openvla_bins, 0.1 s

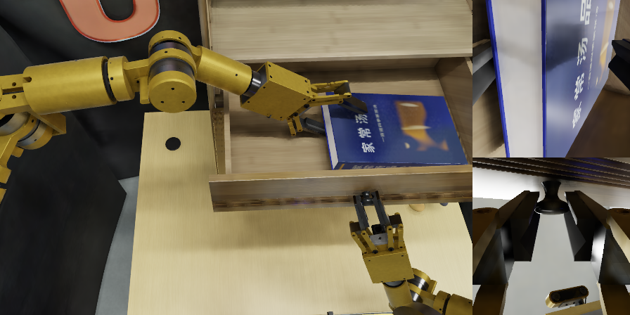R 233 80 656, -42 -72 -55, -90 25 35, 19. L 216 -72 729, 84 22 50, 55 -42 -73, 78. Camera 1251, 0 -46 -89

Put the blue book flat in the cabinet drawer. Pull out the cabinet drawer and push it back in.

128 128 128 128 128 128 0 124 129 128 128 128 128 223
